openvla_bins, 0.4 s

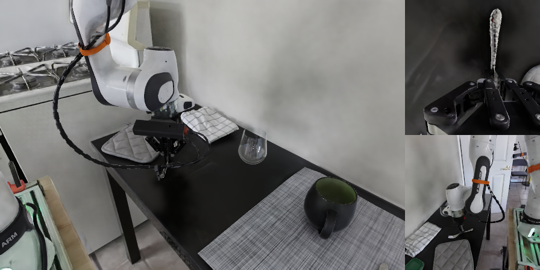R -109 74 795, 0 84 55, -99 -9 12, 6. Camera 507, 0 -84 -54

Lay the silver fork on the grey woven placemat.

129 111 117 128 128 128 0
